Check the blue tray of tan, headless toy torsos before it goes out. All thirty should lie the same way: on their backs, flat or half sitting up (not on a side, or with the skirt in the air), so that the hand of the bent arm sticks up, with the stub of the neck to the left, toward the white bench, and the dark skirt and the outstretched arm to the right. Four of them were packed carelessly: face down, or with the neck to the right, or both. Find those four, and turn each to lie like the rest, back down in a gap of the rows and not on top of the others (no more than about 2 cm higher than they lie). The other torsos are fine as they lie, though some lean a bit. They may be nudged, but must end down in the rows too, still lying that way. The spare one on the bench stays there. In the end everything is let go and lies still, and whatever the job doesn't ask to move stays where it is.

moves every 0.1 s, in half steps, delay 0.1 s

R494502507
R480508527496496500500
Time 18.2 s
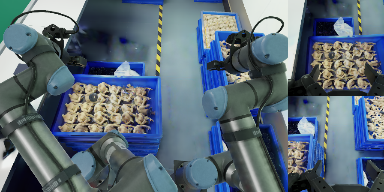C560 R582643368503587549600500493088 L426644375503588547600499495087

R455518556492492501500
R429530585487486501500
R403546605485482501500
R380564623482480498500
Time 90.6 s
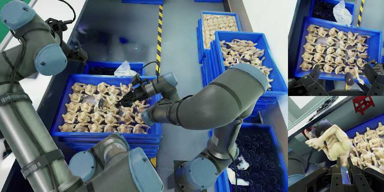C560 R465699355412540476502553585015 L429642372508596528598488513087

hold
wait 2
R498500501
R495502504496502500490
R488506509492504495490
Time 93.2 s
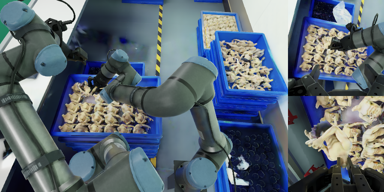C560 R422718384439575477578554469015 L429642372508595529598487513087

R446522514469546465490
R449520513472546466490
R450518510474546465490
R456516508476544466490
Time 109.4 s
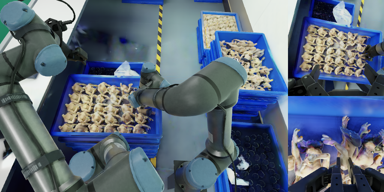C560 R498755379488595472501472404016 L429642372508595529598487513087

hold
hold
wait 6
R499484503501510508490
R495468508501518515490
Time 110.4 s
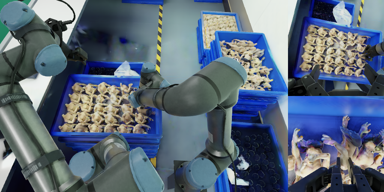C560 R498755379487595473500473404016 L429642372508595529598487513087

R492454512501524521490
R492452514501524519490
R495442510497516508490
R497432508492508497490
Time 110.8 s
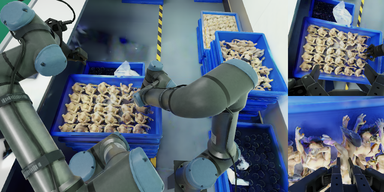C560 R496747381473593476490472404012 L429642372508595529598487513087

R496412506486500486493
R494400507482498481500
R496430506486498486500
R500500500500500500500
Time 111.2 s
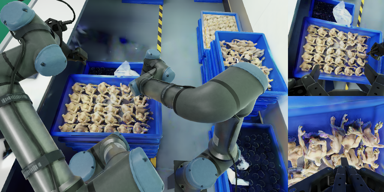C560 R496732382481593468486465407000 L429642372508595529598487513087

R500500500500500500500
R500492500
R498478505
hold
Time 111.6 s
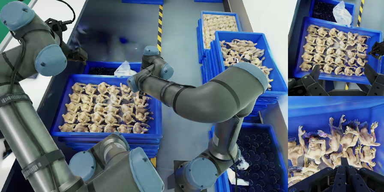C560 R496730382482592466486464408000 L429642372508595529598487513087

hold
hold
R500508500502498495540
R500518500503498492540
R500524500505496490540
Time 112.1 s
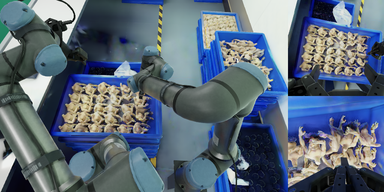C560 R496731382483593467486465408007 L429642372508595529598487513087

R502524499503498492530
R501522497503498492517
R501520497503498492505
R501516497502498493500
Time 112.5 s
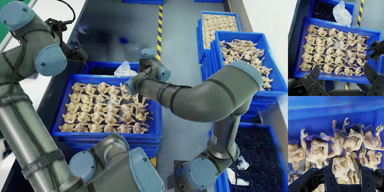C560 R496735382489594469486468406044 L429642372508595529598487513087

R502514499502498495500
R502514499502498495500
R501514497502498495500
R501512497
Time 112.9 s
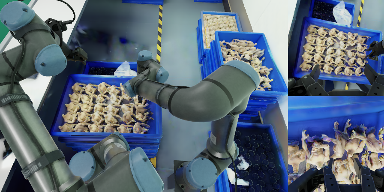C560 R496737382493595471486470406044 L429642372508595529598487513087

R501512497500498496500
R502510499
R501510497502498495500
R500508500
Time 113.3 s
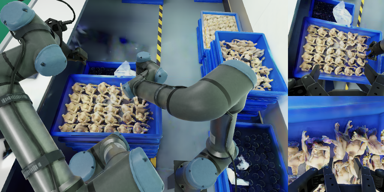C560 R496739382495596471486471405044 L429642372508595529598487513087

R499508498
R500508500499500498500
R500508500500500496500
R502508499
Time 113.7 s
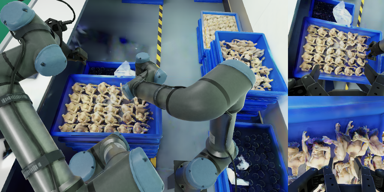C560 R496740382497596472486472405044 L429642372508595529598487513087

R499506498
R501506497501498497500
R501508497
R502508499
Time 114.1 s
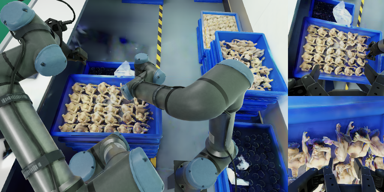C560 R496741382499596473486473405044 L429642372508595529598487513087

R500506500
R500506500501500497500
R500506500
R501506497
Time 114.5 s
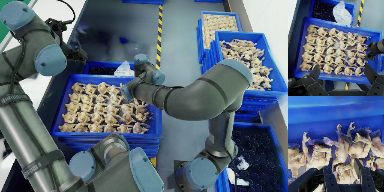C560 R496742382500596473486474405044 L429642372508595529598487513087

R501504497
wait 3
R499508498
R500516496
R502522493
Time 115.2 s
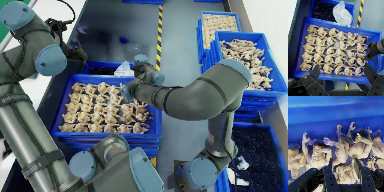C560 R496743382500596474486474404044 L429642372508595529598487513087

R501522491
R500520494
R500518494502500499500
R502516493
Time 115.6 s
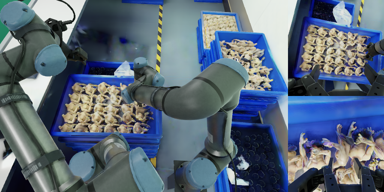C560 R496747381500597474486474404044 L429642372508595529598487513087

R502516493
R501510497
R501510497
R501510497
